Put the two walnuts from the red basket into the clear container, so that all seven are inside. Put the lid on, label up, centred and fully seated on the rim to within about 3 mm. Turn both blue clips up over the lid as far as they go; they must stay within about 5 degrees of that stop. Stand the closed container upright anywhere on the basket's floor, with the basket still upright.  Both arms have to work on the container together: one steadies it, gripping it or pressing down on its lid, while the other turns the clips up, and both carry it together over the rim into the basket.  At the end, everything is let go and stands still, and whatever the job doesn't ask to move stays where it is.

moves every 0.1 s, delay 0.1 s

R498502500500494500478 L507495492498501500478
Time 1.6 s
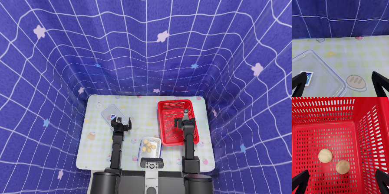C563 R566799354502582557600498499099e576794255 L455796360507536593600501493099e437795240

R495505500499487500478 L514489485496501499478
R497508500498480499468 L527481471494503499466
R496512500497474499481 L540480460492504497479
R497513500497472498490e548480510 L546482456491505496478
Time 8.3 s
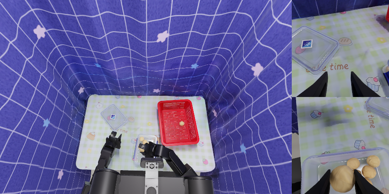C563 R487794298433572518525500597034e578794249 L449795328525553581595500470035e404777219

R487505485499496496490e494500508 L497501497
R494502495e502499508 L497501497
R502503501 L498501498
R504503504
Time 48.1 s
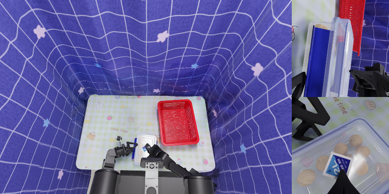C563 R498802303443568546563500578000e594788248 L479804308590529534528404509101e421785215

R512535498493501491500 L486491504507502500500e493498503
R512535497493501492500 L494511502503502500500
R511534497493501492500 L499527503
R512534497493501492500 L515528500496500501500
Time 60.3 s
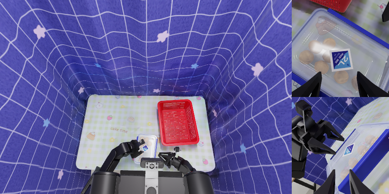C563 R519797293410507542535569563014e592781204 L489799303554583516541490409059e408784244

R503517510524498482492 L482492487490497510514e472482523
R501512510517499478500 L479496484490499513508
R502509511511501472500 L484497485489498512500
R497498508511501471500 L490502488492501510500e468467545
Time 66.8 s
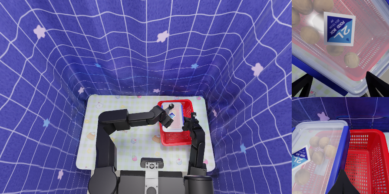C563 R563774350472552580596520521000e581793247 L531773343529596500566480428081e442727333

R501517509491495498500 L542510495501505496500
R502522513488495498500 L545518495501506496500e536505503
R501532512483495496500e524488522 L545528493500506496500e537512500
R497538511481495495500e525486524 L543532491499506497500
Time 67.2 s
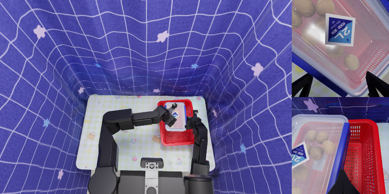C563 R570782353475565572597518517000e587791251 L538780346529596501566481428081e448729333

R493539508480494495500 L541533489500505495500
R489540506480495496500 L538534486500506495500
R484534505485495497500 L534527484499506495500
R483529504488495498500e512490518 L534520482499506496500
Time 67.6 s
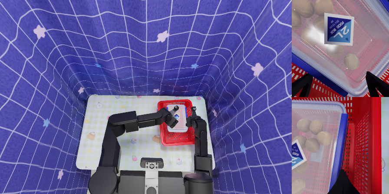C563 R574797355481584550598515513000e594787258 L542796349529596501566480428081e454735331

R483523501493495500500e515490511 L534512480500507495500
R483518500498494501500 L534508479500507494500
R481510499499496503500 L533500479500507495500
R480507497499495503500 L532494480500506495500
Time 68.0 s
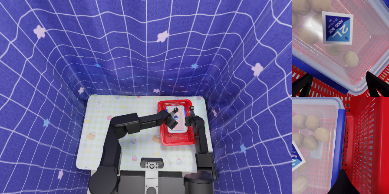C563 R575804357483588544598513512000e599784261 L543804349529596500566480428081e456739330

R480506497499495503500 L532493480500506495500e517510496
R480506496498496503500 L532493480500506495500
R480506496498496503500 L532493479499506494500
R480506497498496503500 L532493479499506494500
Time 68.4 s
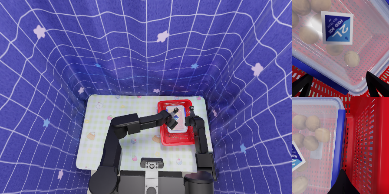C563 R575804357483588544598513512000e599784261 L543804349528596501566481427081e456740330

R480506497498495503500 L532493479499506494500
R480506497498495503500 L532493479499506494500
R486504498499497502500 L522494486497504493500
R493501499500498501500 L512494492495502493500
R500498502508499502500 L504494496495501494500
R507494505517500503500e515496481 L497495499498500497500
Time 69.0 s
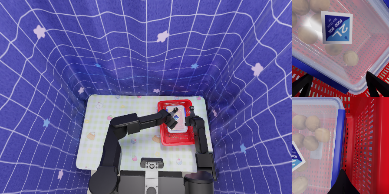C563 R575804359483585549598512513000e600783260 L542803349531595497565477428081e455740329

R509491504511500503500e515494488 L498489499
R509487505503500500500 L502482496
R498471514505500503500 L498469492
R492460515507499506500 L493458490
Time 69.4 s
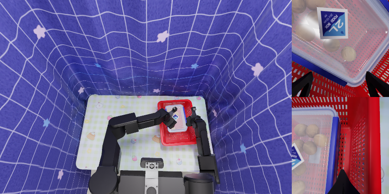C563 R576800360481580558598513515000e602782258 L540799348530595496566476429081e451739330

R487460507506499506500 L491459487501502497500
R487466499505500505500 L491468484501502497500
R491480497503500503500e503498501 L497483487
R496491499e506497500 L502491493
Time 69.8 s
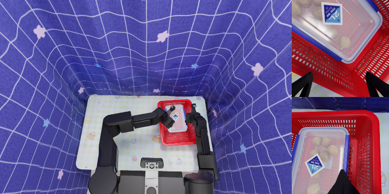C563 R571788361476574562597518516000e601782261 L535788344531595496565476428081e446735331

R501498500 L504494498
R502498501 L504494498
R502497501 L504494498
R502497501 L504494498
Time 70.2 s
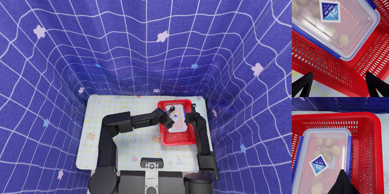C563 R571788361476575562597518516000e602782261 L535788344532595496565475428081e445735331

R502498501 L503496498
R501498501 L502498499
L502499499
hold
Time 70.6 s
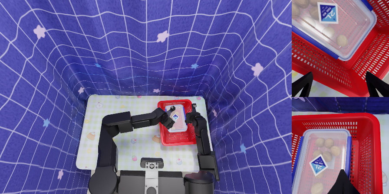C563 R571787361476575562597518516000e602781261 L536787344533594496565475428081e445735331

hold
hold
hold
hold
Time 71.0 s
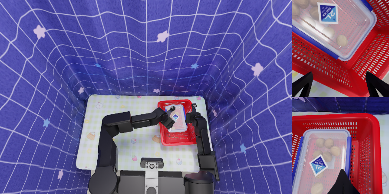C563 R572787361476575562597518516000e602781261 L536787344533594496565475428081e445735331

hold
hold
hold
hold
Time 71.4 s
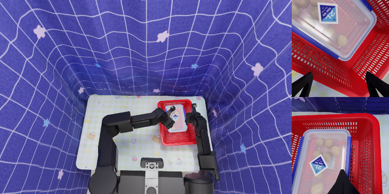C563 R572787361476575562597518516000e602781261 L536787344533594496565475428081e445735331

hold
hold
hold
hold
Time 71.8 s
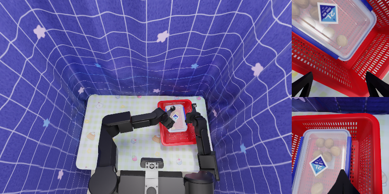C563 R572787361476575562597518516000e602781261 L536787344533594496565475428081e445735331

done
